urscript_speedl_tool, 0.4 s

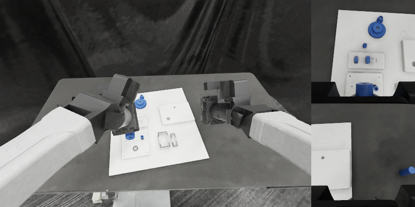R 205 476 283, -6 76 65, 99 0 10, 37. L -103 429 213, -6 85 52, 98 -4 19, 29. Camera 544, -2 79 61, 100 2 0

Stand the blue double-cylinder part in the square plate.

speedl(in_tool([0.007, 0.106, 0.024, -0.16, 0.00, 0.16]), a=5) # right
rq_move(128) # right
speedl(in_tool([-0.021, 0.112, -0.009, -0.04, -0.04, 0.04]), a=5) # left
rq_move(255) # left
